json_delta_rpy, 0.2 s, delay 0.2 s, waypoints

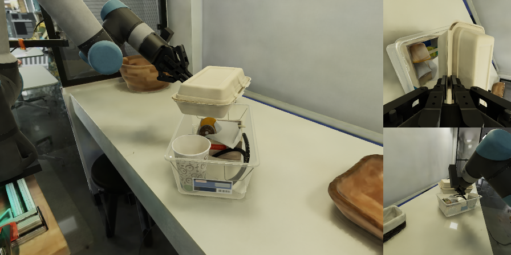R 465 -173 210, 33 -72 -61, 25 -56 79, 8. Camera 28 -678 402, 59 67 -46, 74 -67 -3

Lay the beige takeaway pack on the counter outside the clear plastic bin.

{"arm": {"position": {"x": -0.3, "y": 10.1, "z": 2.3}, "rotation": {"roll": 0.0, "pitch": -0.2, "yaw": 0.0}}}
